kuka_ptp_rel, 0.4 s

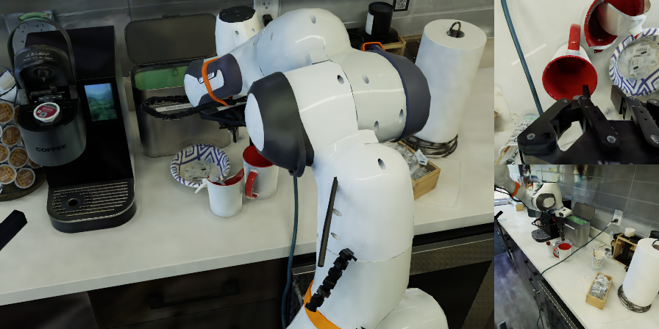R joints 14 12 -7 -115 -5 136 36, 625 63 157, 15 -6 -99, 43 90 1, 35. Camera -376 210 974, 74 -11 -66, -15 -99 0

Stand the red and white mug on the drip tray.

PTP_REL {A1 1.22, A2 3.73, A3 -1.47, A4 1.37, A5 -0.35, A6 1.27, A7 9.03}
GRIP(36.2)
